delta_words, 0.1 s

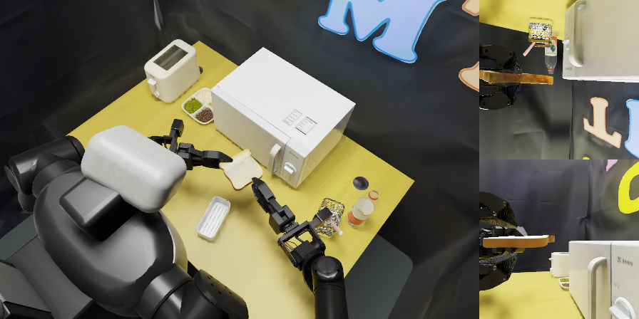R 39 939 465, -54 0 84, 0 100 0, 39. L -39 936 541, 99 0 -13, 0 -100 0, 9. Camera 1194, -1 86 50, 100 1 0

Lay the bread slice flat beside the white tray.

R left 2 down 1 away 6 tipaway 0 open 1 L close 9
